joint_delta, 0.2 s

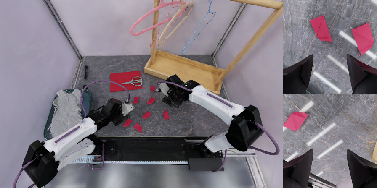R joints 35 88 66 -51 9 -24, 266 -161 119, 32 5 -94, 82 -52 25, 64. L joints -34 55 26 -27 -3 26, 197 200 65, 49 -27 -83, -78 -56 -28, 63. Camera -99 27 857, 49 4 -87, 3 -100 -3

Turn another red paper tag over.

R494484497515497521501 L647439373763660393501
